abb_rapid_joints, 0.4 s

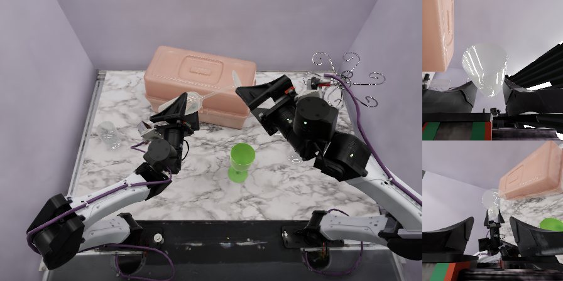R joints 55 63 81 -29 32 68, 248 -57 435, 91 38 -17, 4 -48 -87, 91. L joints -47 65 32 46 -42 -107, 313 105 344, 98 -6 18, -13 44 89, 59. Camera -164 56 955, 50 -2 -87, -2 -100 2
T_ROB_R: MoveAbsJ [54.6,62.9,81.4,-29.0,32.0,67.7], vmax, fine, tool0;
T_ROB_R: g_MoveTo 90.7;
T_ROB_L: MoveAbsJ [-47.2,64.5,32.4,45.8,-42.4,-106.6], vmax, fine, tool0;
T_ROB_L: g_MoveTo 58.8;

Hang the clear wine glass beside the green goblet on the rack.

T_ROB_R: MoveAbsJ [55.0,63.3,81.8,-30.5,34.3,70.0], vmax, fine, tool0;
T_ROB_R: g_MoveTo 91.1;
T_ROB_L: MoveAbsJ [-47.2,64.6,32.5,45.9,-42.4,-107.0], vmax, fine, tool0;
T_ROB_L: g_MoveTo 18.0;
